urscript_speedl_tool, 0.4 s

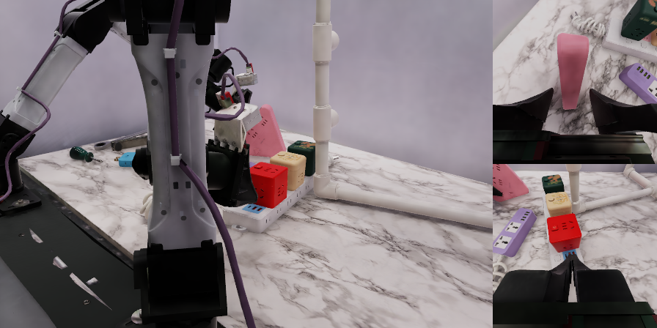R 9 303 683, 68 31 67, 71 -1 -71, 0. L 4 319 1078, 82 52 -25, -26 -4 -96, 78. Camera 369, 0 34 94, 100 0 0

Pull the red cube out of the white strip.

speedl(in_tool([-0.001, -0.001, 0.000, 0.01, 0.00, 0.00]), a=5) # right
rq_move(255) # right
speedl(in_tool([0.030, 0.077, -0.130, -0.10, 0.07, 0.04]), a=5) # left
rq_move(27) # left
